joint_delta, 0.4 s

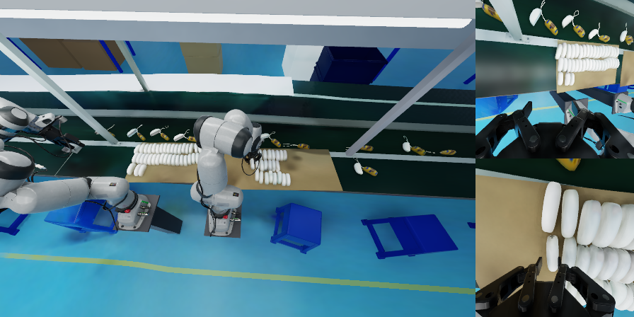R joints -7 8 -18 -148 -6 146 -28, 354 -477 37, -18 -2 -98, 13 -99 0, 39. L joints 3 -28 46 -131 8 98 41, 250 579 305, 0 -31 -95, 0 -95 31, 90. Camera -237 -406 1084, 51 3 -86, 6 -100 0

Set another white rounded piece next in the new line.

R501516503503503513504501
